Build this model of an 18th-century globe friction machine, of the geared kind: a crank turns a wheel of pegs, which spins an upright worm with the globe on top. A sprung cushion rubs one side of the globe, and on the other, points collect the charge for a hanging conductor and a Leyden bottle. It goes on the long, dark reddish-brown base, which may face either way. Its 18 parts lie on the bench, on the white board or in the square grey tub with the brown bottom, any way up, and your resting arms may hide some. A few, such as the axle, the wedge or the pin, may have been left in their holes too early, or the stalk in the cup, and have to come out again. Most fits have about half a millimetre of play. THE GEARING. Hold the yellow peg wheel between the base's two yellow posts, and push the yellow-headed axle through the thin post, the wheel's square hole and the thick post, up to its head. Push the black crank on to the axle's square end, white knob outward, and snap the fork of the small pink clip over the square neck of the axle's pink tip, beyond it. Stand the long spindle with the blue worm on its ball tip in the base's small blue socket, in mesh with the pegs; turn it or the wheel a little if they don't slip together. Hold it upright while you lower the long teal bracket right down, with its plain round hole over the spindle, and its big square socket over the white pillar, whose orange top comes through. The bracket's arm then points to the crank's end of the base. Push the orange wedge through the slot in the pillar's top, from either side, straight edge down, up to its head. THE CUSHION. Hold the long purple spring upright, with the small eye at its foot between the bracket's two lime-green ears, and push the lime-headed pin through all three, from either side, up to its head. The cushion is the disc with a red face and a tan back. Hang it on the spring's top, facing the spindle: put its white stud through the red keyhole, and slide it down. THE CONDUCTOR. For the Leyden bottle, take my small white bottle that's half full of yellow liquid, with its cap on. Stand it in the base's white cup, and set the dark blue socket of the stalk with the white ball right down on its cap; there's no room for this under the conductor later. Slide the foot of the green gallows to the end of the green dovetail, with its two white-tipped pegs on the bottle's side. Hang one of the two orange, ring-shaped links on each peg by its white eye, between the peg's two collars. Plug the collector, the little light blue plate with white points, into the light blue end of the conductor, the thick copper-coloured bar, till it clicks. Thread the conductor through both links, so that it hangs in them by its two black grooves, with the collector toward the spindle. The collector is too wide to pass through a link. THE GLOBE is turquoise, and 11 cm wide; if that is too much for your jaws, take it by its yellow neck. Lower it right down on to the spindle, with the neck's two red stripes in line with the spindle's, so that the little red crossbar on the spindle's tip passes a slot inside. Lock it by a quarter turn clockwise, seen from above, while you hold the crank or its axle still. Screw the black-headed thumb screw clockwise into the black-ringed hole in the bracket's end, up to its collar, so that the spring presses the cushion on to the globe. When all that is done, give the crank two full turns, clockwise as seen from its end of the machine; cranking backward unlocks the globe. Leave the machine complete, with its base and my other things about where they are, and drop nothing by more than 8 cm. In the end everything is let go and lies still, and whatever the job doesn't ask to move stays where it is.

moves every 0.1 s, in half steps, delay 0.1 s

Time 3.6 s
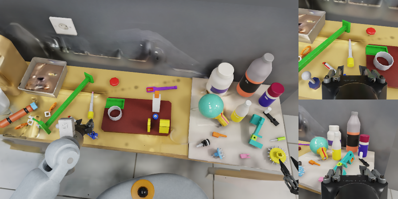C563 R626721301483531593598498519044e590653168 L435732346501576565600498502042e389682218

R512536484503506505500e513498506 L498510514494500503500
R513538482506506503500 L499516508490498501500e489482537
R515546480503508505500 L501512510490498501500e486478541
R512536486504506503500 L495510509494500503500
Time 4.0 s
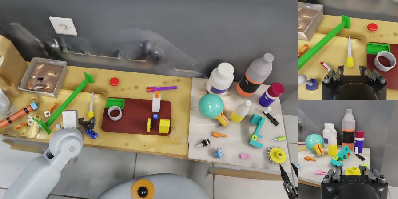C563 R629728298487527595599500514044e590656170 L435734348500580560600498503042e387678227

R510524489504506503500 L497510508496500501500
R506522497504506503500e503510506 L502508502e485476520
R503518505504506503500e507510509 L500502502e477464521
R501516508504504503500 L492500501
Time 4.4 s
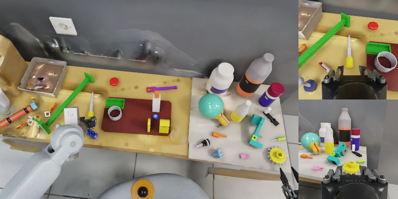C563 R631733296491524597600501510044e589660171 L436735349500582558600498503042e385675232

R503510506
R503510506502504502500 L496502497e484472514
R501510506 L496502497e479462517
R501510506504502503500 L496500499
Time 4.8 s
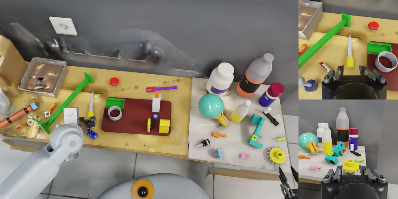C563 R632735298493522597600502507044e589662173 L435736349499582557600499503042e382671234

R503510505
R502508502 Le488474514
Le488474514
L494500499
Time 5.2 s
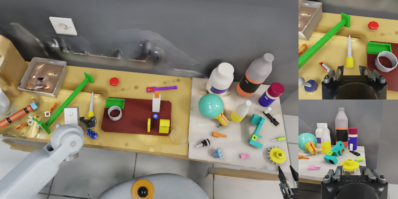C563 R632736298493521598600502506044e589664174 L435736349499582557600499503042e380668236

hold
hold
hold
hold
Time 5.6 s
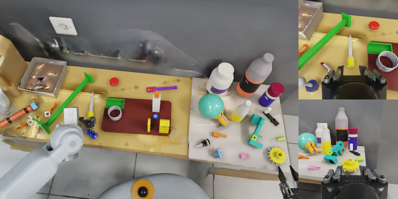C563 R632736299493521598600502506044e589664174 L435736349499582557600499503042e380666236

hold
hold
hold
R496504514498502500500 L499512508
R494508527 L498524516
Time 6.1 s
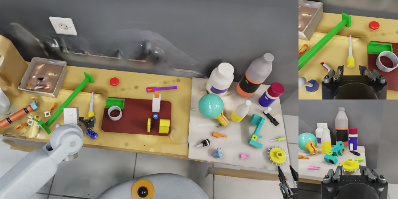C563 R632737299494521597600502506044e589664174 L435736349499582557600499503042e380666237

R489504537498502500500 L497532520498500502500
R491504535496502499500 L497530520e502488533
R493500523 L500518514e494476529
R495500520 L497514510
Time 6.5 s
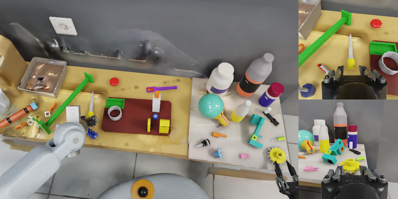C563 R631738304495524597600502504044e589666175 L435741353499582557600499503042e381666240

R497504520e517500508 L497516510
R497504520e519498511 L498516512
R499502510 L503510508e498486518
R501504506 L501506506e495482520
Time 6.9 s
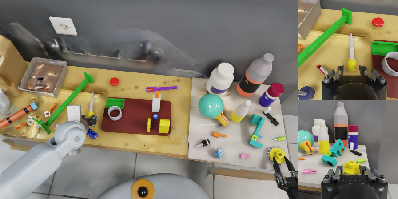C563 R630739308495523597600502505044e592666177 L434744355499582557600500503042e381665243

R501504508 L499506506
R501504510 L497510506
R501502510 L501510508
R501502510 L503508508e500490516
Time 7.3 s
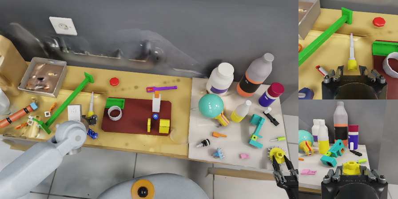C563 R631739310495523597600502505044e592667178 L434746356498582557600500503042e380663245

R499502510 L501508506e498486516
R499502506500500500460 L499504504500500500460
R500502502500500500460 L500502502500500500460
R500502500500500500470 L502500502500500500471
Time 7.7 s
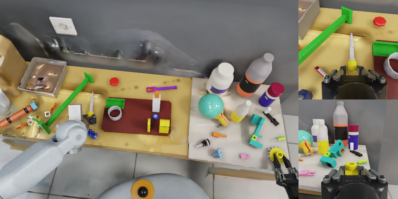C563 R630739311495523597600502505028e593667179 L434747357499582557600500503027e380661247

R500502500500500500475 L502500500500500500477
R500502500500500500475 L502500500500500500477
R500502500498500500475 L502500500500500500477
hold
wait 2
